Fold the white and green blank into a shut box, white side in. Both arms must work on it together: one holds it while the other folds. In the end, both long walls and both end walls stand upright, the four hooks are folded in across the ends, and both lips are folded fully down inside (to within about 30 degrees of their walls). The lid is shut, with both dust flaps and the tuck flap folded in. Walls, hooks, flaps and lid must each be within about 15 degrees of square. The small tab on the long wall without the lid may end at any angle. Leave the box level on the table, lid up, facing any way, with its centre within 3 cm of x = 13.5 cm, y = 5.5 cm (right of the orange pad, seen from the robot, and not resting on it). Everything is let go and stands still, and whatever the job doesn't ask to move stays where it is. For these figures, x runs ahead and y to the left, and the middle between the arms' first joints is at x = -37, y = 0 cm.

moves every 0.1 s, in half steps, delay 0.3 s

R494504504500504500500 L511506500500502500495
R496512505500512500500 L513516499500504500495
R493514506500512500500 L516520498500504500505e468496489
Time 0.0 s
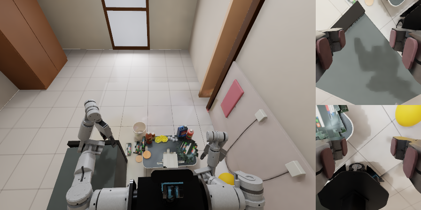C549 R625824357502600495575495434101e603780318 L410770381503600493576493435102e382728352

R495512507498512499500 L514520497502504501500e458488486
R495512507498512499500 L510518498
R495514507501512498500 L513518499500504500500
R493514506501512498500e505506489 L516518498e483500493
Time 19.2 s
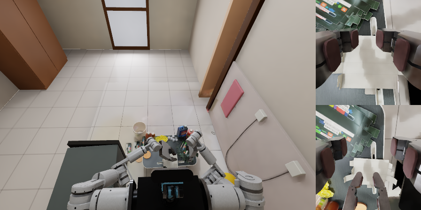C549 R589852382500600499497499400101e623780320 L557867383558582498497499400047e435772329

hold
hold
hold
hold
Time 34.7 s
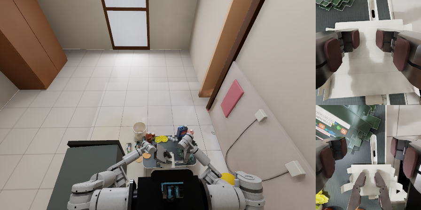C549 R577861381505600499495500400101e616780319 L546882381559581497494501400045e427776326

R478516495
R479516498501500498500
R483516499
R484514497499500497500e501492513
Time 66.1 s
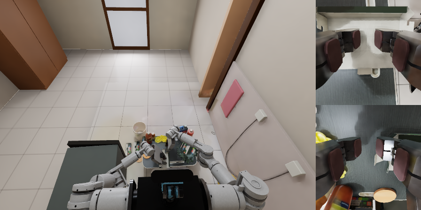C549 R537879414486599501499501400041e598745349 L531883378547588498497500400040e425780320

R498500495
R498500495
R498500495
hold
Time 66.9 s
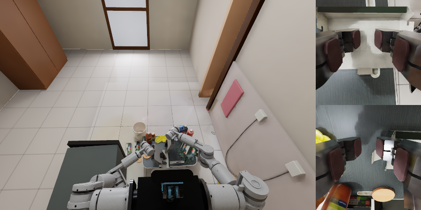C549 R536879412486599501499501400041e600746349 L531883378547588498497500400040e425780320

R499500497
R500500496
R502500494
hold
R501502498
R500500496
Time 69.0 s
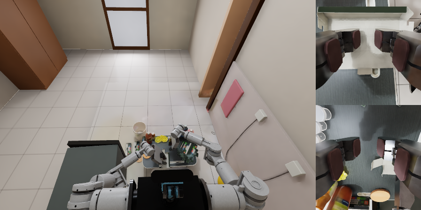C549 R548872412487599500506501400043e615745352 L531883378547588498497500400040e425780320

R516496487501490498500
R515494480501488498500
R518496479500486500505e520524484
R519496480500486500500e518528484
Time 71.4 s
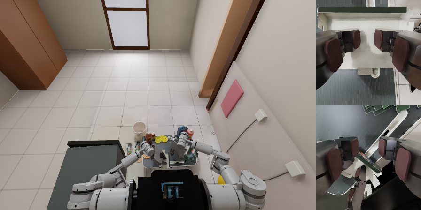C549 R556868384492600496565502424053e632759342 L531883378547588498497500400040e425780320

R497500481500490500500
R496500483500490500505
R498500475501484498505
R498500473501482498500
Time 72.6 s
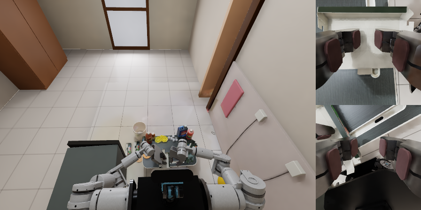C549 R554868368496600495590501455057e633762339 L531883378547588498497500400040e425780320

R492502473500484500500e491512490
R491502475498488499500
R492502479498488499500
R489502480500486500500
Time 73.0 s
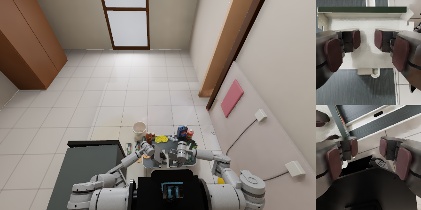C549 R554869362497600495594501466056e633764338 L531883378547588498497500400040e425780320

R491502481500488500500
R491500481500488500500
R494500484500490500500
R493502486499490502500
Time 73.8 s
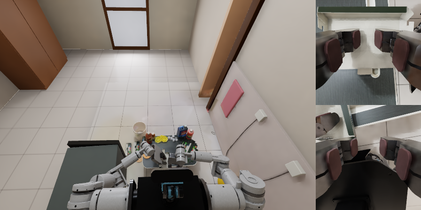C549 R551869356498600494598501481056e631764337 L531883378547588498497500400040e425780320

R497500492500494500500
R497502492498494499500e490508493
R496502494500496500500e491508492
R494500493500496500500
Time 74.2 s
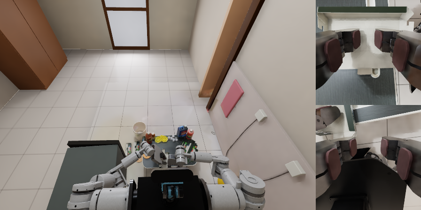C549 R550869354498600494599501486060e631765337 L531883378547588498497500400040e425780320

R496500494
R498500495500496500500
R498500495
R498500495500496500500
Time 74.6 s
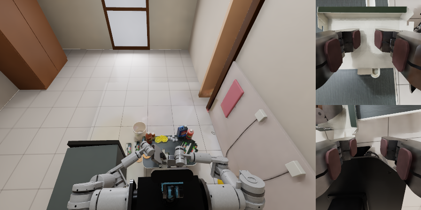C549 R549869352498600493599501489060e630766336 L531883378547588498497500400040e425780320

R497502497
R497502497
R498500495500496500500
R498500495
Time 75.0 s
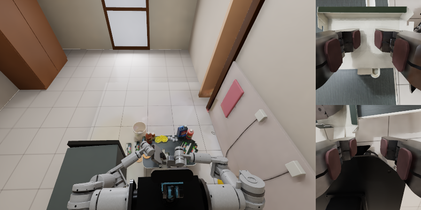C549 R549870351499600493600501492060e629766336 L531883378547588498497500400040e425780320

R497500497500496500500
R497500497
R499500497500496500500
R498500495
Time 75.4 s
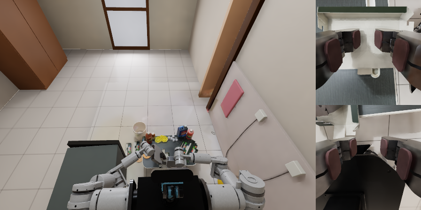C549 R548870350499600493600501494060e629766336 L531883378547588498497500400040e425780320

Re497508492
Re497508492
hold
hold
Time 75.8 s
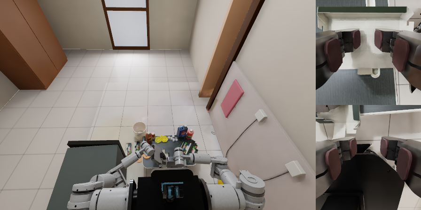C549 R548870349499600493600500496060e628766336 L531883378547588498497500400040e425780320

hold
R503512499
R503524497
R502528494
R502520496
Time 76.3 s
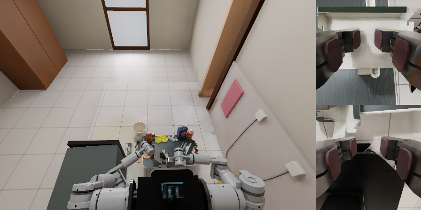C549 R548870349499600493600501496060e628767335 L531883378547588498497500400040e425780320

R502520496
R503524499
R503528497
R503520497
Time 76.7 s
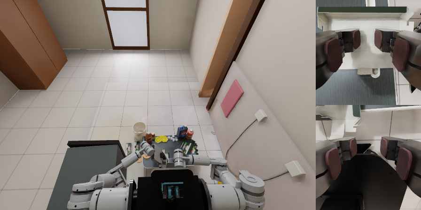C549 R547875348499600493600501497060e628768334 L531883378547588498497500400040e425780320

R503518499
R500522500
R500524500e496512485
R502522501e496512485
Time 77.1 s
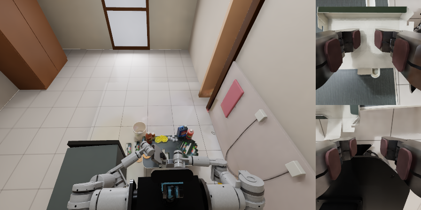C549 R547880348499600493600501497060e628770332 L531883378547588498497500400040e425780320

R501514498
R500504504
R500500511
R500494511
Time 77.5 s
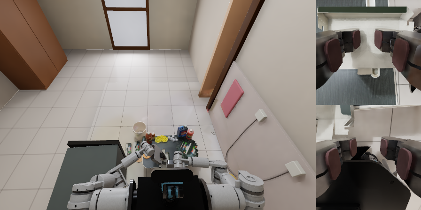C549 R549884348500600493600500496060e628771330 L531883378547588498497500400040e425780320

R500488511
R498486510
R498486510
R500488511
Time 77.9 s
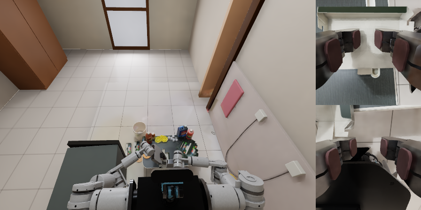C549 R549884350499600493600501496060e627771331 L532883378547588498497500400040e425780320

R499490513
R498492510
R498496506
R500498504
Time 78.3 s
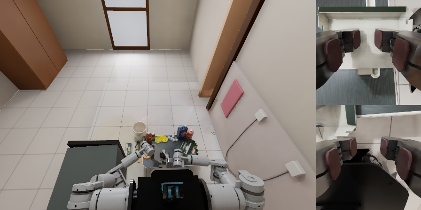C549 R548881352499600493600501496060e627769332 L532883378547588498497500400040e425780320

R500498504
R498498506
R498498504
R498498504
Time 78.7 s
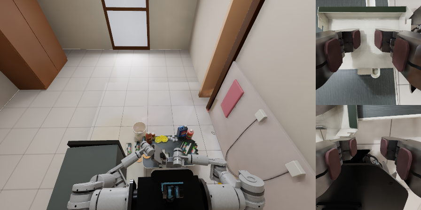C549 R548880353499600493600501496060e627769333 L532883378547588498497500400040e425780320

R498498506
R498498504
hold
hold
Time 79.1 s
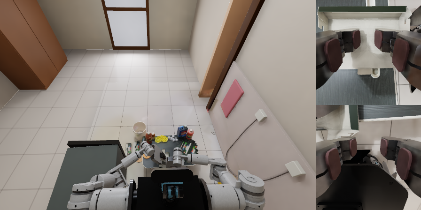C549 R548880354499600493600501496060e626768333 L532883378547588498497500400040e425780320

hold
R499500502
R500500504
R500500504
hold
R498498504
R498498504
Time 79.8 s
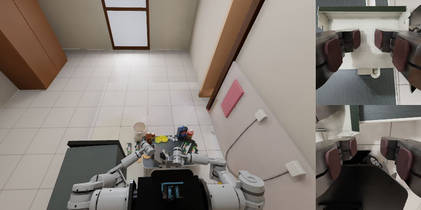C549 R548880354499600493600501496060e626768334 L532883378547588498497500400040e425780320

R500500504
hold
hold
hold
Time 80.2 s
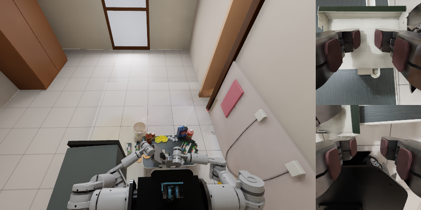C549 R548880355499600493600500496060e626768334 L532883378547588498497500400040e425780320

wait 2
R502498494
R504498486
R515496491
R524492499
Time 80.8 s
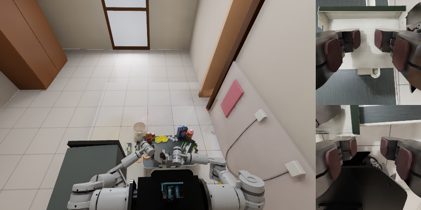C549 R548879355499600493600501497060e626768334 L532883378547588498497500400040e425780320

R529492504
R527492503
R527492503
R527490503
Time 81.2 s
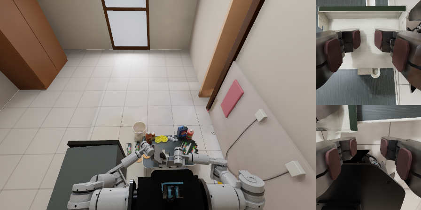C549 R551878354499600493600501497060e629768334 L532883378547588498497500400040e425780320

R523492501
R517496507498518499500
R512496514497532501500
R509494519497534501500e506516481
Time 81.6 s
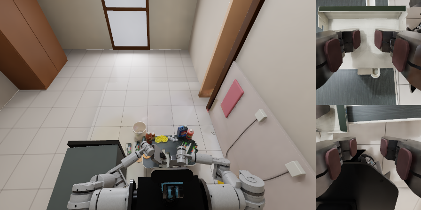C549 R556876355499600493600501497060e634768333 L532883378547588498497500400040e425780320

R508494521497536501500e501516483
R502496520499536502500
R503498523499536502500
R501498524497536501500
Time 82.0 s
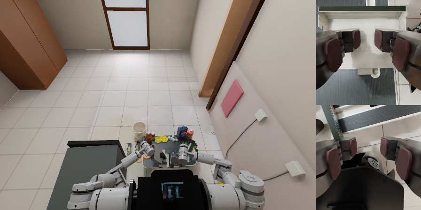C549 R560875359497600492596500471060e636769331 L532883378547588498497500400040e425780320

R500500526497536501500
R499502523497534503500
R498502521497536503500
R497502518498536506500e498516480
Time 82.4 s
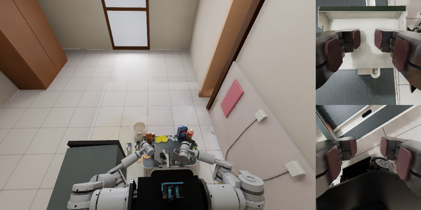C549 R560874364494600492584501446060e636771329 L532883378547588498497500400040e425780320

R496504516497534507500e502520475
R495506513495536507500
R494506515497534507500
R494508515497534507500
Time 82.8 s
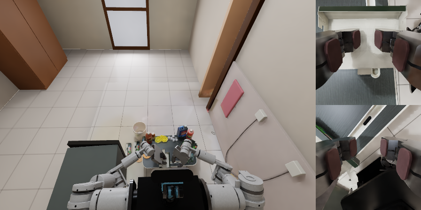C549 R559875368488599492567502425060e637773326 L532883378547588498497500400040e425780320

R496508514496536505500
R494508515498536506500
R491508516497534507500
R495508513495534507500
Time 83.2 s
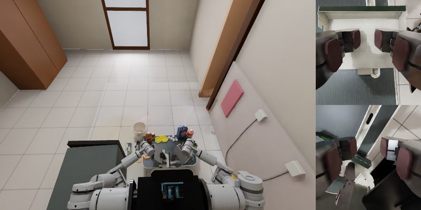C549 R557876372481598494544503410060e637776322 L532883378547588498497500400040e425780320

R495506513497534507500e494520467
R496504505498520504500e493516475
R495506502496522505500
R492504509497530507500
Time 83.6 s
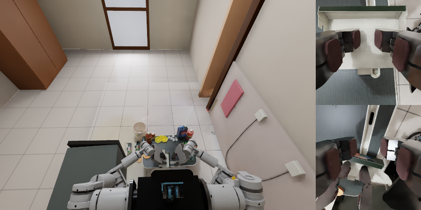C549 R557878376475597498519503402060e638779317 L532883378547588498497500400040e425780320

R498504506498520504500
R495504502499506502500
R493506506
R493506506500502500500
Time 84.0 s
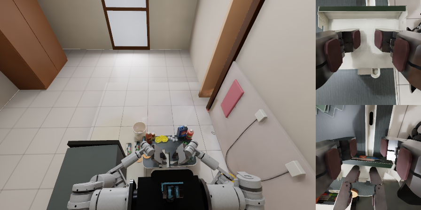C549 R556879377472596500503501400060e637781313 L532883378547588498497500400040e425780320

R494504504
R494504504500504500500
R494504504
R495504502
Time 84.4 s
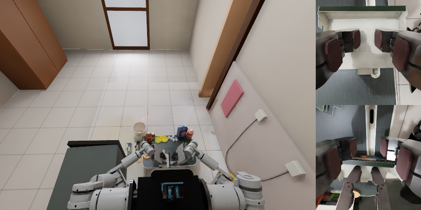C549 R554880378471596500501501400060e637781313 L532883378547588498497500400040e425780320

R496502505
R496502505
R497502503500502500500
R497504501
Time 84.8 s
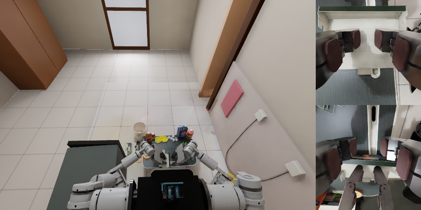C549 R553880379471596501499501400060e636782313 L532883378547588498497500400040e425780320

R497504501
R497502503
R495502502499502502500
R495502502
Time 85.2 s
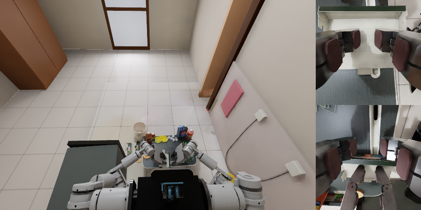C549 R553881379471596501498501400060e635781314 L532883378547588498497500400040e425780320

R499502502
R497502503
R497502503
R497502503500502500500
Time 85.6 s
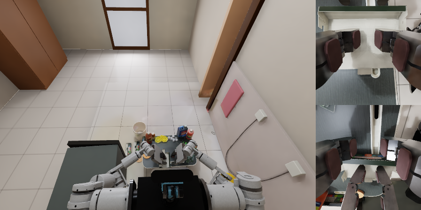C549 R552881380471596501498501400060e634781314 L532883378547588498497500400040e425780320

Re491504496
hold
hold
hold
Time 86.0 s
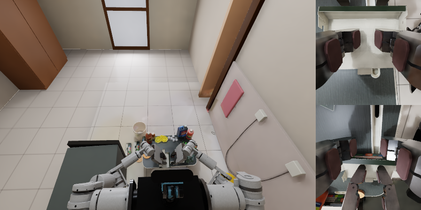C549 R551881381471596502497501400060e634781314 L532883378547588498497500400040e425780320

hold
R496504498
R490506498
R490508498498498499500
R490508498
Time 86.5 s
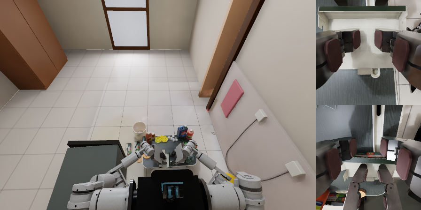C549 R551881381471596502497501400060e633782314 L532883378547588498497500400040e425780320

R494504499
R496498500
R496492500
R496490500
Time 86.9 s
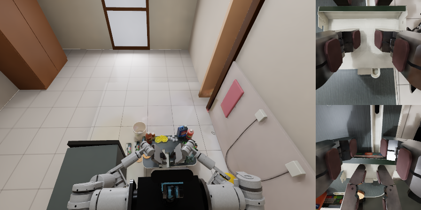C549 R549883380471596501497500400060e631782314 L532883378547588498497500400040e425780320

R496492500
R496492500
R496492500
R494492499
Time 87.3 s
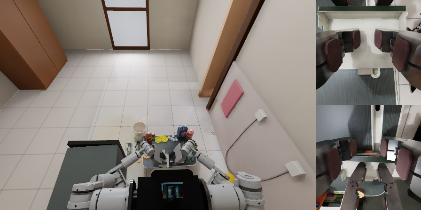C549 R548882380471596501497500400060e631781315 L532883378547588498497500400040e425780320

R494492499
R495492502
R495492502
R496494500
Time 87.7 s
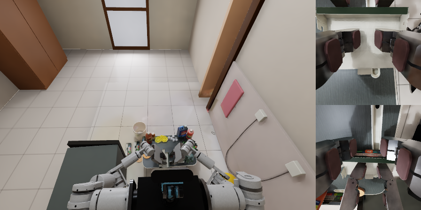C549 R547880380471596501497500400060e630781315 L532883378547588498497500400040e425780320

hold
hold
hold
hold
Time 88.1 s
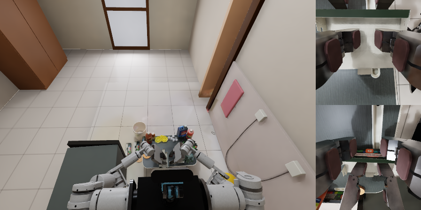C549 R547879381471596501497500400060e630781316 L532883378547588498497500400040e425780320

R498496499
R496492500
R493492501
R491492501
R492492499
